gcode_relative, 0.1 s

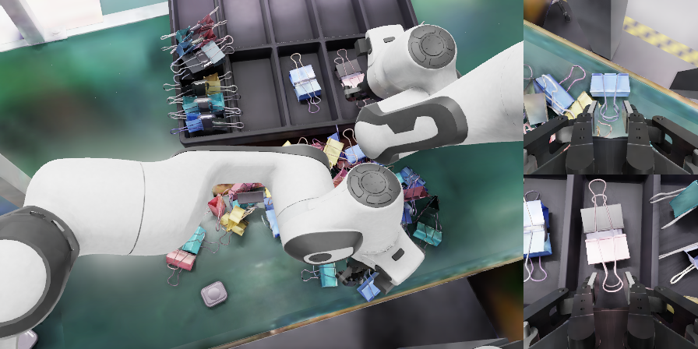R 608 -269 76, 34 -2 -94, -6 -100 0, 30. L 258 -143 50, -20 -10 -97, -44 90 0, 28. Camera 158 89 936, 36 -10 -93, -27 -96 0

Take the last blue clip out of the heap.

T1 G91 G1 X-0.5 Y-1.1 Z0.1 A0.0 B0.2 C0.0 S37.6
T2 G91 G1 X0.6 Y0.0 Z0.9 A0.0 B-0.2 C0.0 S0.1
